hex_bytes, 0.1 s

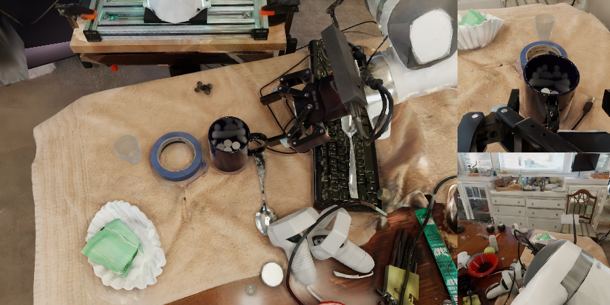R 69 507 321, -86 51 -7, -8 1 100, 87. Camera 641, 1 89 45, 100 -1 0

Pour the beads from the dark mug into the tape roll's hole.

7EE8018227FB816807015
